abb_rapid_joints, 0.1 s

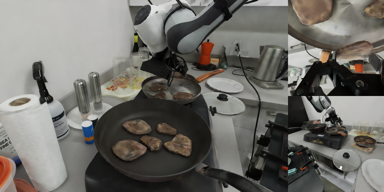R joints 10 27 6 -104 -46 105 135, 595 3 215, -5 -69 -73, 100 -9 1, 69. Camera 257 649 481, 56 -68 -48, -77 -64 1
MoveAbsJ [10.4,26.9,5.9,-104.2,-46.0,105.5,135.0], vmax, fine, tool0;
g_MoveTo 68.8;

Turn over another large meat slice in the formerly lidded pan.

MoveAbsJ [10.3,25.6,6.1,-105.1,-45.3,105.2,133.8], vmax, fine, tool0;
g_MoveTo 29.1;
